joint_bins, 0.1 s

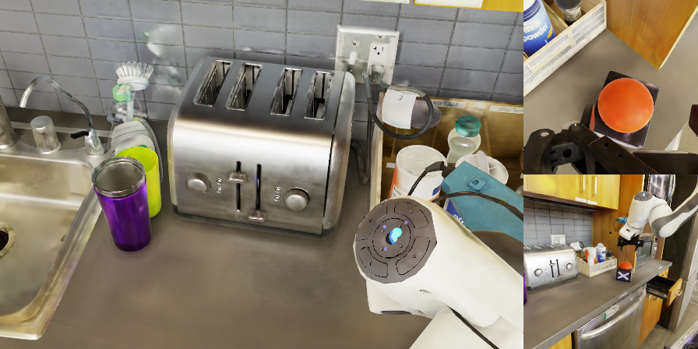R joints 13 -18 1 -148 -57 144 -88, 507 50 208, 52 -37 -77, -57 -82 1, 86. Camera 14 167 818, 68 25 -69, 35 -94 0

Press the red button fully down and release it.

128 128 128 128 128 128 128 254
